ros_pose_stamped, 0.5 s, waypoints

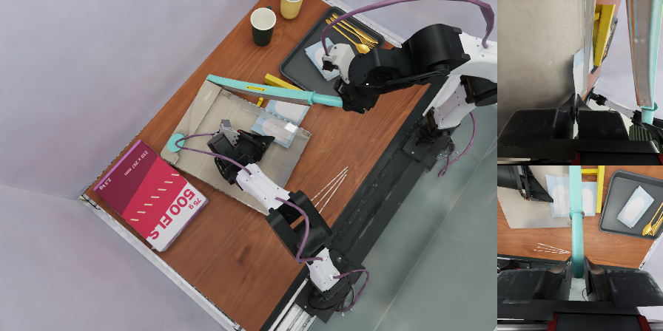R 273 -75 279, 44 6 -89, 17 -98 2, 22. L 402 58 60, 11 -85 -51, 8 -50 86, 1. Camera 268 330 954, 14 -18 -97, -78 -62 0
right_pose: {position: {x: 0.2731, y: -0.0748, z: 0.2791}, orientation: {x: -0.969, y: -0.088, z: -0.230, w: 0.010}}
right_gripper: {position: 0.0221}
left_pose: {position: {x: 0.4019, y: 0.0584, z: 0.0599}, orientation: {x: 0.866, y: 0.064, z: 0.028, w: 0.496}}
left_gripper: {position: 0.0013}

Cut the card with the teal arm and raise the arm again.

right_pose: {position: {x: 0.2797, y: -0.0722, z: 0.2945}, orientation: {x: -0.962, y: -0.087, z: -0.259, w: 0.023}}
right_gripper: {position: 0.0405}
left_pose: {position: {x: 0.4022, y: 0.0583, z: 0.0600}, orientation: {x: 0.865, y: 0.063, z: 0.028, w: 0.497}}
left_gripper: {position: 0.0000}
